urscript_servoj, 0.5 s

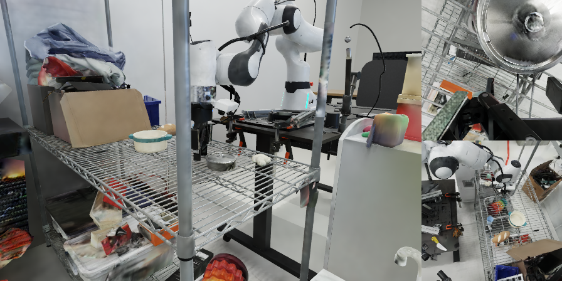R joints 13 66 -2 -65 4 134 67, 754 162 28, 5 4 -100, 84 54 6, 57. Camera 1252 810 293, -62 -74 -25, -77 64 0
servoj([0.2244, 1.1543, -0.0304, -1.1271, 0.0653, 2.3381, 1.1671])
rq_move(83)

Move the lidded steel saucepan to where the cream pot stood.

servoj([0.2230, 1.1651, -0.0283, -1.1174, 0.0684, 2.3512, 1.1642])
rq_move(81)
